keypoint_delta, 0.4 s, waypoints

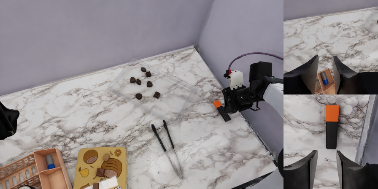R 374 685 356, -17 92 36, 94 3 35, 35. L -350 429 208, -14 42 90, 99 0 15, 30. Camera 765, 0 85 53, 100 0 0

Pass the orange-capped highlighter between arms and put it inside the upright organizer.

R506504498507503494498503492 L500500500496500500505500501
